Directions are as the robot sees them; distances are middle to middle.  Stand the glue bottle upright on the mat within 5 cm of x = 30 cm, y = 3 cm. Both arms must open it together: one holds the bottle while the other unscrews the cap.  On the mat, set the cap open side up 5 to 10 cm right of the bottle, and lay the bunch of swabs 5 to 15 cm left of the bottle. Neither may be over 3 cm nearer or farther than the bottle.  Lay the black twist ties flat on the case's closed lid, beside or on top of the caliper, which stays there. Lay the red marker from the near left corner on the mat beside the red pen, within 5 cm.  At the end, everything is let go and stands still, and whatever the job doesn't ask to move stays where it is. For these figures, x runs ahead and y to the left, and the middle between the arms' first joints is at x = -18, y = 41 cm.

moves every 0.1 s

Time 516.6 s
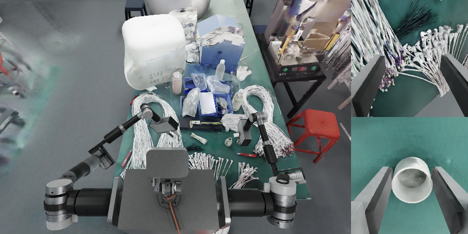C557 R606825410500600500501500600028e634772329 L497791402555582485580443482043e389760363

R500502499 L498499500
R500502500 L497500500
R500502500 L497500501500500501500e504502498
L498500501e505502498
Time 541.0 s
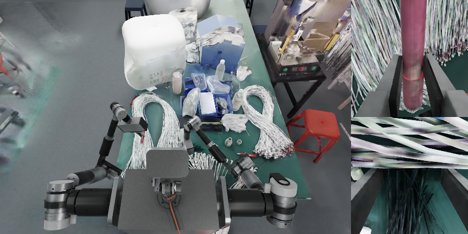C557 R513828396500600500473500596039e578777341 L446783399533594495593466488015e396775346

R499500500500500500485
R500500500500500500485
R500500500500500500493
R500500500501500500493
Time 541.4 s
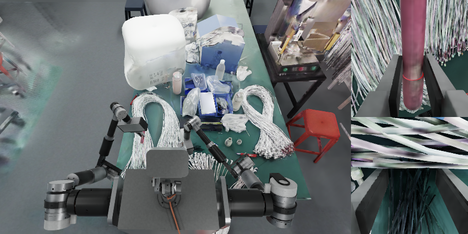C557 R513828396500600500473500596035e578777341 L446783399533594495593466488015e396775346

R506499501500500500493
R512499501
R513499502
R507499501
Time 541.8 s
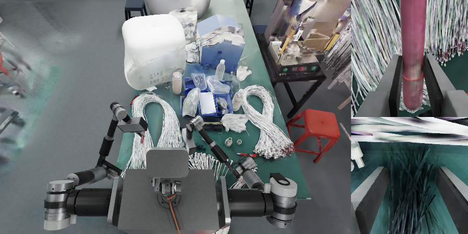C557 R517828397500600500474500596035e581778341 L446783399533594495593466488015e396775346

R504494501
R503488501
R504486501
R503488501
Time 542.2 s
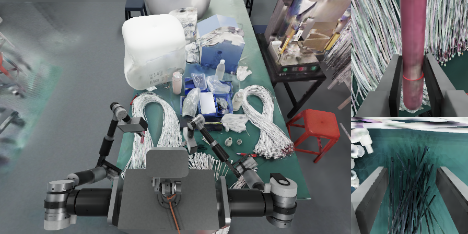C557 R519824397501600499474501596035e582777342 L446783399533594495593466488015e396775346

R502488501
R501486501
R500486501
R499487501
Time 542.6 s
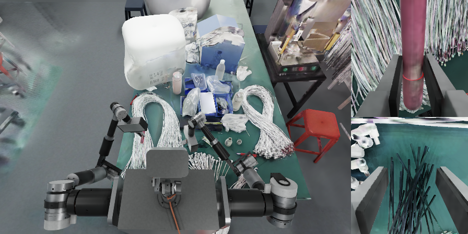C557 R520818397501600499474501597035e582776344 L446783399533594495593466488015e396775346

R500492501
R500497501
hold
hold
R503500508e501499502
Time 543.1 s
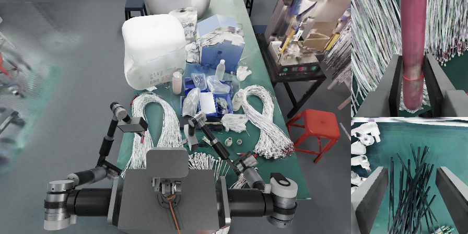C557 R520817398500600499474501596035e582775345 L446783399533594495593466488015e396775346

R512499530501503500490e500492510
R524498555502505500490e500485519
R535496571501506499490e499477526
R542495574500507499490e499472530
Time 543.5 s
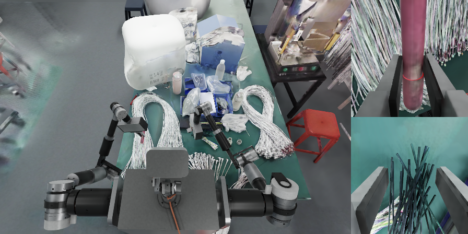C557 R531816421501600501480499598035e581768353 L446783399533594495593466488015e396775346

R543494568500506500490e500471529
R539494555499504501490e500472525
R531496539e500477519
R518497522e500486512
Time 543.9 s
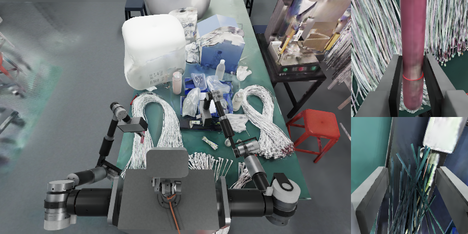C557 R546814442501600500485500599035e581758362 L446783399533594495593466488015e396775346

R506498508e500495504
R501499502
R500500500
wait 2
R501502501
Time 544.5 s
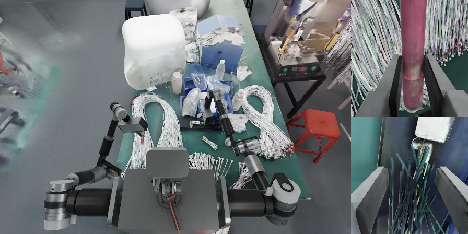C557 R547814444500600500485500599035e581756363 L446783399533594495593466488015e396775346

R502504502
R502505502
R501504501
R501504501
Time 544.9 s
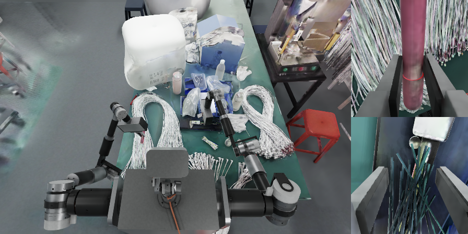C557 R547816444500600500485500599035e581756363 L446783399533594495593466488015e396775346

R501504501
R501503500
R501502500
R501502501e494502498
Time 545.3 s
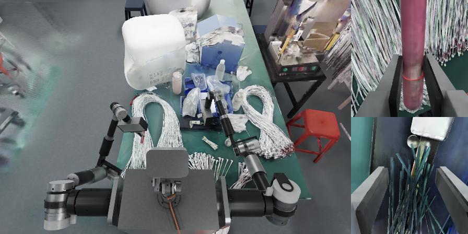C557 R548817445500600500485500599035e581757363 L446783399533594495593466488015e396775346

R501503501e493502497
R501503500
R500502500
R500503500
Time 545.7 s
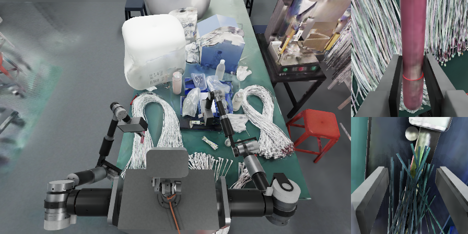C557 R549818445501600500485500599035e580757363 L446783399533594495593466488015e396775346

R500503500
R501502500
R501502500
R501503500
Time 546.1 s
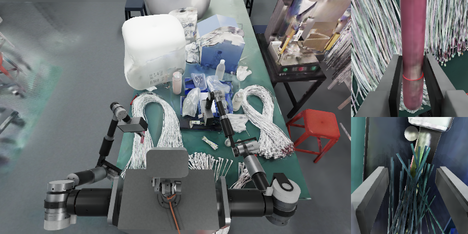C557 R549819445500600500485500599035e580757363 L446783399533594495593466488015e396775346

R500503500
R500502501
hold
Re495501498
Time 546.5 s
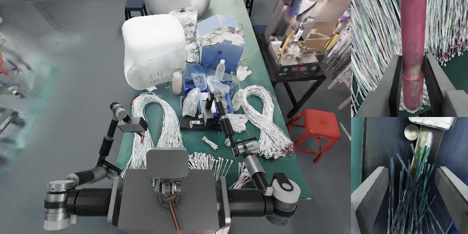C557 R549820445501600500485500599035e580757363 L446783399533594495593466488015e396775346

Re495502498
hold
hold
hold
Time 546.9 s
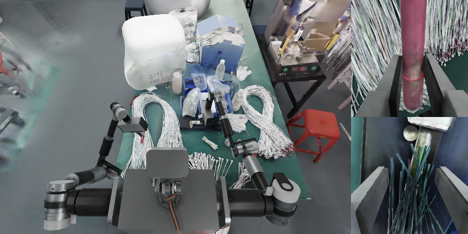C557 R549820445500600500485500599035e579757362 L446783399533594495593466488015e396775346

hold
hold
hold
R500500500500500500514
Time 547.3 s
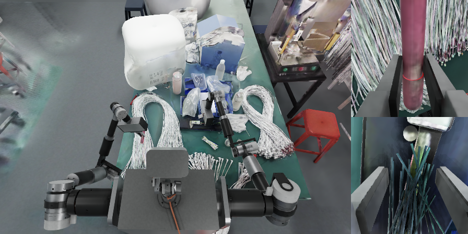C557 R549820445500600500485500599039e578757362 L446783399533594495593466488015e396775346

R501500500500500500510
hold
hold
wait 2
R500495500
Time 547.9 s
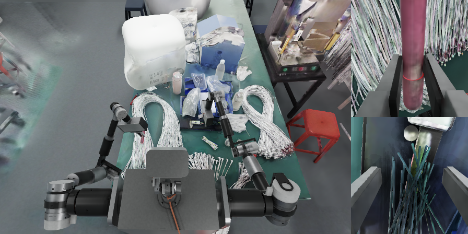C557 R549820445500600500485500599046e578757362 L446783399533594495593466488015e396775346

R500488500
R500489500
R500489501
R500487501
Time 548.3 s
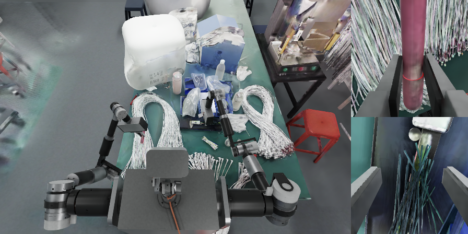C557 R549815445500600499485501599046e578757363 L446783399533594495593466488015e396775346

R500488501
R500494500
hold
hold
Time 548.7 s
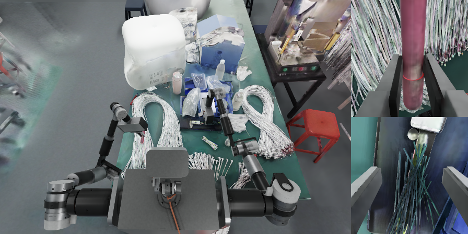C557 R549813445500600500485500599046e579756363 L446783399533594495593466488015e396775346

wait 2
R500500499499501501500e501500500
R500499496498505502500e503501500
R501498491497510504500e506503498
R503497487495514506500e510505497
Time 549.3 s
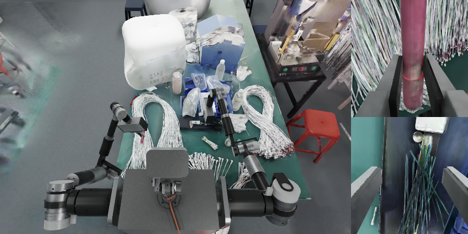C557 R549811442496600497496503600046e580757363 L446783399533594495593466488015e396775346

R504495483493517507500e512505497
R505493481491520508500e514506496
R506491479490522508500e515506496
R507488477488523507500e516507495
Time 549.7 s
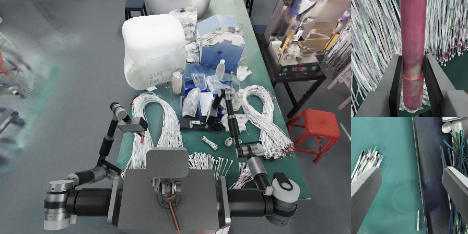C557 R550808433482597486526519595045e586759361 L446783399533594495593466488015e396775346

R508486477487523507500e517506495
R510484478487523506500e518507494
R512483477487522505500e518507493
R513482478487520505500e517507492
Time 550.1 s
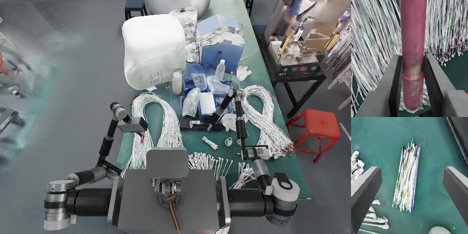C557 R554800423466591476553540575045e593762359 L446783399533594495593466488015e396775346

R513483479487518504500e516506493
R512484481488516503500e515505494
R512485483490514502500e513505494
R511488486492511501500e510504495
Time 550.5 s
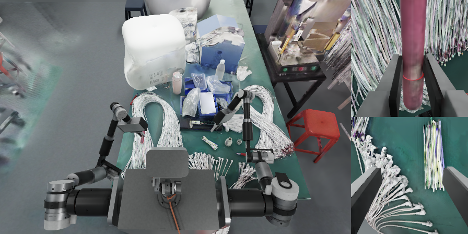C557 R559794415457585470566553553045e599764356 L446783399533594495593466488015e396775346

R508491490494507501500e508502497
R505495494496504501500e505501499
R502498498e502500500
hold
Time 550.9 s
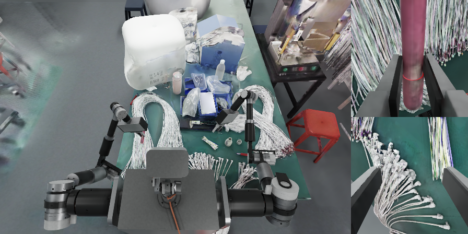C557 R560792413454583468568556547045e600764355 L446783399533594495593466488015e396775346

hold
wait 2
L502501501500499500500e501500500
L508503504500497499500e502501499
L516506508500495498500e503501498
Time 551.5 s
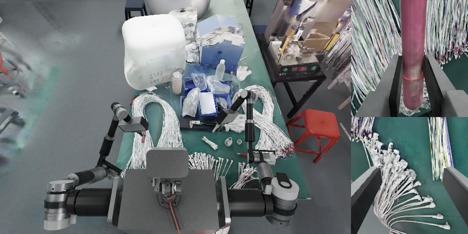C557 R560792413454583468568556547045e601764355 L449784400535594497593465491015e396776345

L523509511501493497500e505502497
L529512514501492497500e507503496
L535515516501490496500e508503496
L540516517502489495500e508504494
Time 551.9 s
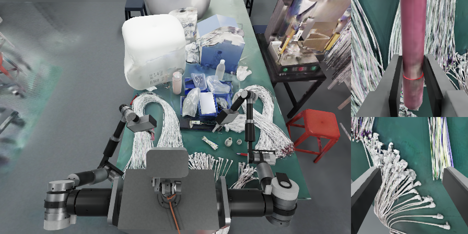C557 R560792413454583468568556547045e601764355 L463789407540591504591460503015e399777344

L545519518502488494500e510504493
L549520518503487494500e512504493
L551519518503487493500e512504493
L554519516503488492500e513504492
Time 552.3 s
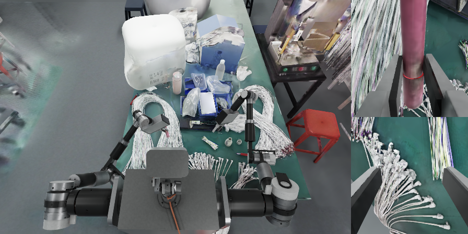C557 R560792413454583468568556547045e601764355 L484797416548586518584449519015e404778341

L555518515504488491500e514504492
L557516512505489490500e514504491
L558514508505491490500e514503492
L559510504505492489500e514503492
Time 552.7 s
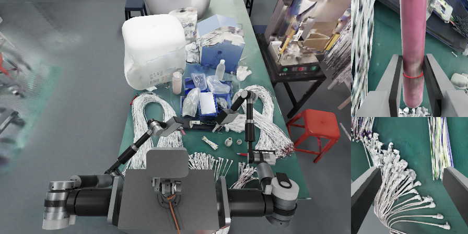C557 R560792413454583468568556547045e601764355 L509803422557576533571435528015e410780337

L559508499504493488500e515503491
L558505494504495487500e514503490
L556502489505497487500e513503491
L554500485504498487500e513502491
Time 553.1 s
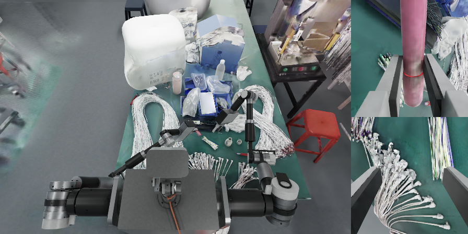C557 R560792413454583468568556547045e601764355 L534804420568560542554420528015e415781334

L549498481503500488500e512501492
L547496478503501488500e512501493
L542495477502502489500e511501493
L536495477501503491500e510500494
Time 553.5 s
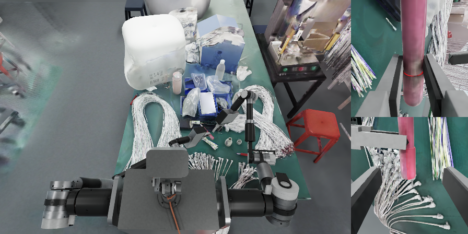C557 R560792413454583468568556547045e601764355 L553801411578545543539411524015e420782331

L531494479501502492500e508500495
L524495481501502493500e506500496
L517496485501502495500e503501497
L509499492500501497500e502500498
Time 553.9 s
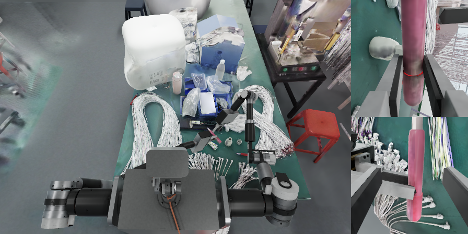C557 R560792413454583468568556547045e601764355 L562799404583537542531407522015e422782329

L503500497e501500499
hold
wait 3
R499504500500500500493
R497506501500500500493
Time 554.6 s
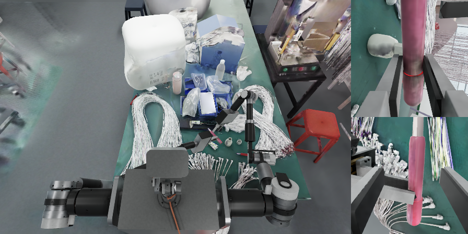C557 R560792413454583468568556547041e601765355 L563799404583537541530407522015e422782329

R497506500500500500495
R497506500
R497506500
R498505500
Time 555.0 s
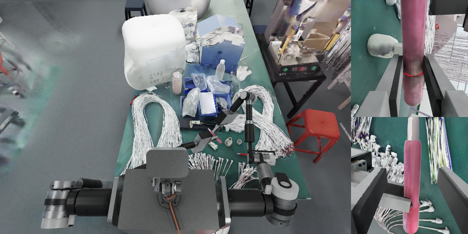C557 R560795413454583469568556547038e600765355 L563799404583537541530407522015e422782329

R498504500
R498503500
R498503499
R498503498
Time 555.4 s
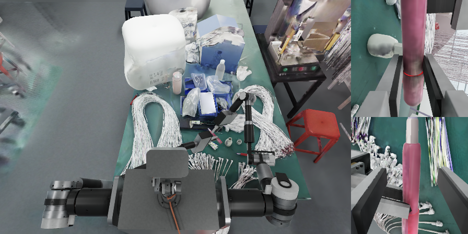C557 R559796413454583468568556547037e600766354 L563799404583537541530407522015e422782329

R498503499
R498503500
R499502499
R499502499
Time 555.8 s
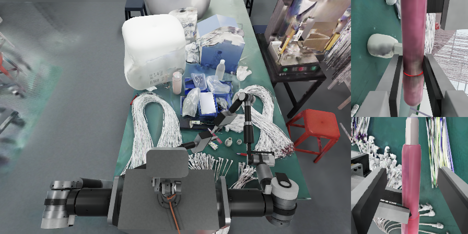C557 R558797413454583468568556547037e600766354 L563799404583537541530407522015e422782329

R499502499
R499502499
R498502499
R498502499
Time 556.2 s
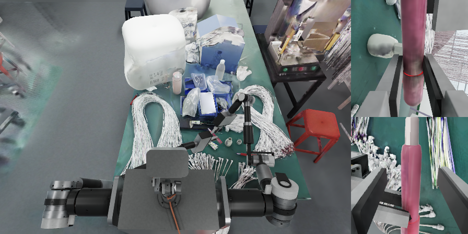C557 R558798412453583468568556546037e600767353 L563799404583537541530407522015e422782329

R499503499
R499502499
R499502499
R499502500
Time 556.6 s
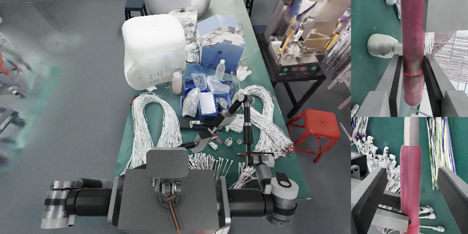C557 R557799412454583468568556547037e599767353 L563799404583537541530407522015e422782329

R499502500
hold
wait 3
R500500499500500500495
R500500500500500500495
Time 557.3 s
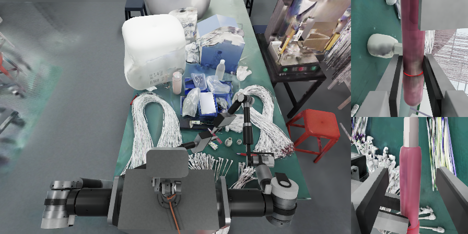C557 R557799412454583468568556547034e599767353 L563799404583537541530407522015e422782329

R500500500500500500492
R500500500500500500492
R500500500500500500492
R500500500500500500492
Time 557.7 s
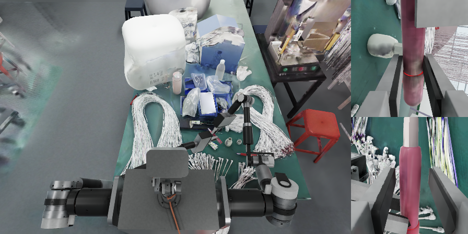C557 R557799412454583468568556547023e599767353 L563799404583537541530407522015e422782329

R500500500500500500492
R500500500500500500492
R500500500500500500492
R500500500500500500493
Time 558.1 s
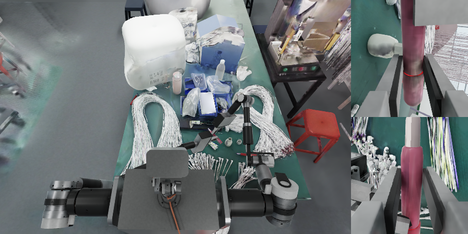C557 R557799412453583468568556547015e599767353 L563799404583537541530407522015e422782329

R500500500500500500493
R500500500500500500495
R500500500500500500495
R500500500500500500506
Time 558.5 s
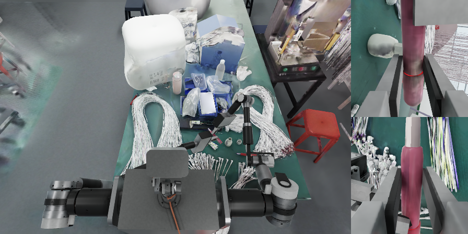C557 R557799412453583468568556547015e599767353 L563799404583537541530407522015e422782329

hold
hold
hold
L500500500500500500527
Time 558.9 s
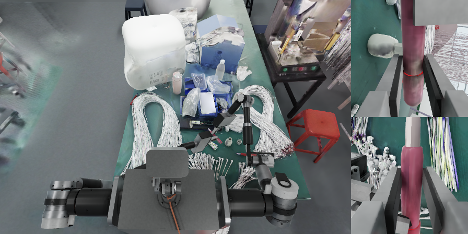C557 R557799412454583468568556547015e599767353 L563799404583537541530407522025e422782329

L500500500500500500527
L500500500500500500506
hold
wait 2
R505500501 L497499499
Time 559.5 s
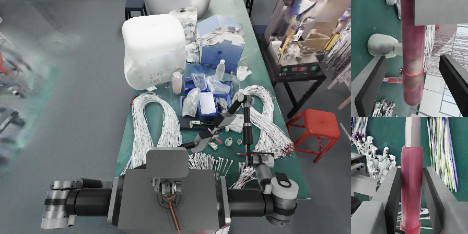C557 R557799412454583468568556547015e600767353 L562799404583537541530407522041e422782329

R511500503 L494497497
R514500504 L493497497
R514500503501499499500 L493498497
R514500501502497499500 L493497496e498505491
